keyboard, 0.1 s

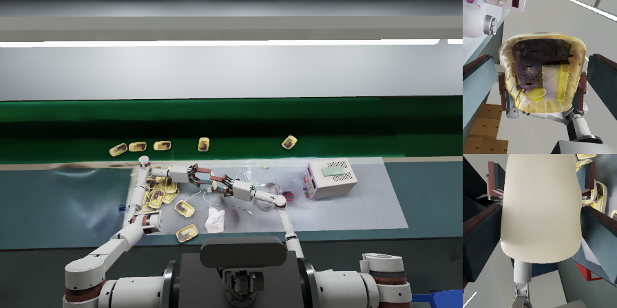R -67 1147 585, -92 18 35, 9 96 -27, 59. L -78 1158 620, 98 -10 -14, -6 -97 25, 69. Camera 1338, 1 84 54, 100 -2 0

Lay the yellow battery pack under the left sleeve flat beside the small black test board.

R> x19 L> z3
